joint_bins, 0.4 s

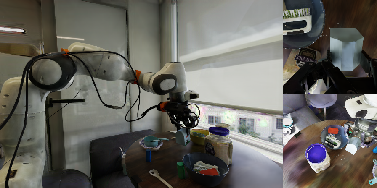R joints 3 5 -7 -103 6 121 -21, 642 -34 161, 23 7 -97, -25 97 1, 51. Camera 156 -548 397, 44 90 -6, 90 -44 -2

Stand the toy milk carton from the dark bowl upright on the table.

133 153 135 157 122 109 125 31
